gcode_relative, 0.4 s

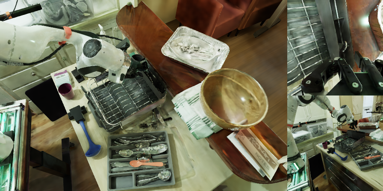R 781 128 238, 58 18 -80, 81 1 59, 28. Camera 636 -406 960, 13 49 -86, 97 -25 1

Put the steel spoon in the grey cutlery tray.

G91 G1 X5.9 Y2.1 Z-5.4 A4.0 B4.5 C4.0 S27.0
